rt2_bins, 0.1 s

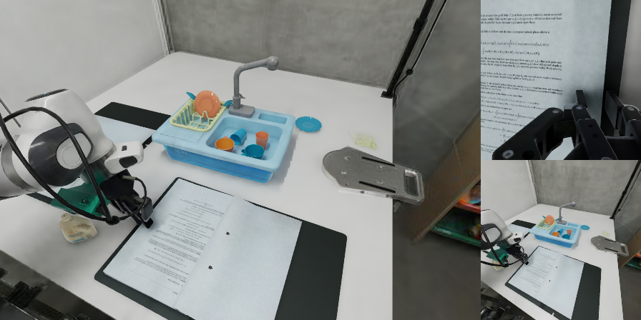R 450 -10 20, 0 -27 -96, 1 96 -27, 27. Camera 223 -369 559, 67 29 -69, 39 -92 0

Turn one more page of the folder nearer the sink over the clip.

0 129 127 128 128 128 128 175
